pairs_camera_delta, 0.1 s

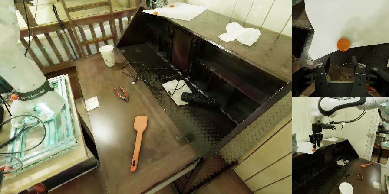R 30 -516 806, 6 66 75, 62 56 -55, 48. Camera 534, -7 -69 -72

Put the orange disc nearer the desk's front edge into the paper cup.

position x=+13 y=-5 z=+3 rotation rx=-1.9 ry=+1.1 rz=+0.5 grip=-1
